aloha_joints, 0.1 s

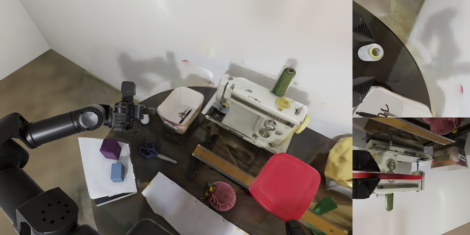R joints -18 -118 74 -134 24 -1 -55, 344 -294 200, 81 59 -4, 3 2 100, 11. L joints -60 86 -59 -123 132 22 68, 497 386 146, 57 23 -79, 38 -92 0, 65. Camera 123 -20 899, 46 28 -84, 50 -86 -1
[-1.043, 1.506, -1.023, -2.155, 2.301, 0.377, 1.195, 0.60, -0.319, -2.065, 1.299, -2.343, 0.424, -0.024, -0.960, 0.10]

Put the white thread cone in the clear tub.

[-1.032, 1.526, -1.030, -2.175, 2.301, 0.349, 1.195, 0.61, -0.319, -2.065, 1.299, -2.343, 0.424, -0.024, -0.960, 0.00]
